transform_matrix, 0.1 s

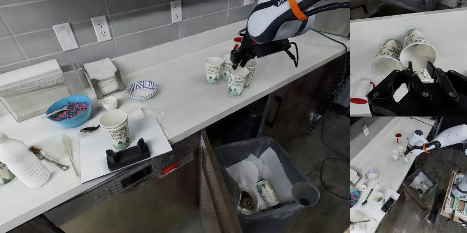R 675 -83 138, 38 -4 -93, 12 99 1, 39. Camera 160 519 517, 67 -36 -65, -52 -85 -7
matrix: -0.919 0.120 0.376 0.675 0.113 0.993 -0.040 -0.083 -0.378 0.006 -0.926 0.138; gripper: 0.039

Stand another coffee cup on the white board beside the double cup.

matrix: -0.922 0.120 0.369 0.675 0.114 0.993 -0.039 -0.083 -0.371 0.006 -0.929 0.136; gripper: 0.040
